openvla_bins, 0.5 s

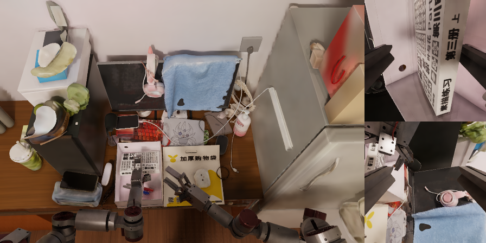R -68 206 1159, -79 -54 29, 13 -60 -79, 81. L -192 197 1327, -7 -34 94, 4 94 34, 82. Camera 1322, 1 -49 -87

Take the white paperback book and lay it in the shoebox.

128 128 128 128 128 128 255 129 132 139 128 128 128 255
